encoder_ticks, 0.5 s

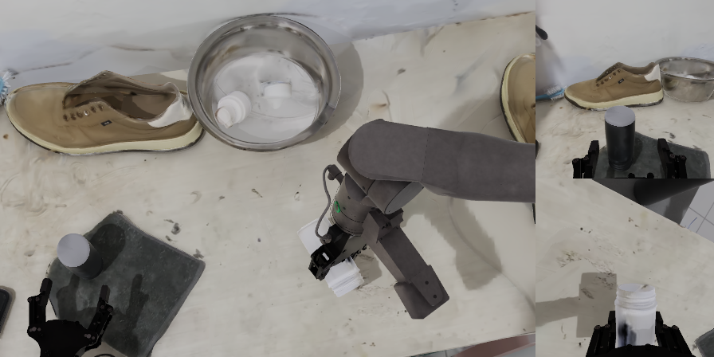R joints 96 32 -113 -101 -15 -50 54, 318 -68 70, -16 13 -98, -43 88 19, 43. L joints 58 27 -9 -121 -24 -23 -7, 317 277 97, 97 -25 -7, -25 -97 3, 70. Camera 107 51 1053, 33 -4 -94, -13 -99 0
3142,2417,759,897,1882,1479,2665,43,2713,2356,1949,677,1774,1785,1970,70

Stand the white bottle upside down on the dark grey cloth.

3086,2392,853,832,1669,1508,2562,0,2740,2349,1984,661,1750,1754,1938,70
